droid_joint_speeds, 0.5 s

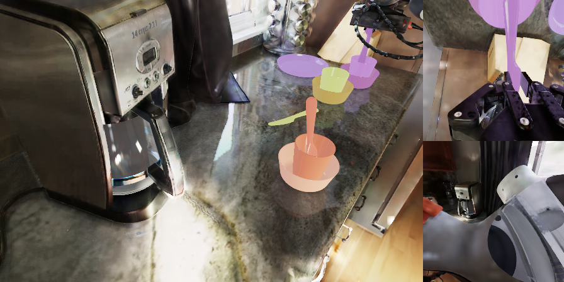R joints 98 -15 -138 -118 -80 150 97, 500 -495 178, 20 -69 -69, 97 25 3, 21. Camera 256 542 424, 52 -60 -60, -75 -67 1

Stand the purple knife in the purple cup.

[0.14, -0.09, -0.05, -0.13, -0.68, -0.19, 0.70, 1.00]
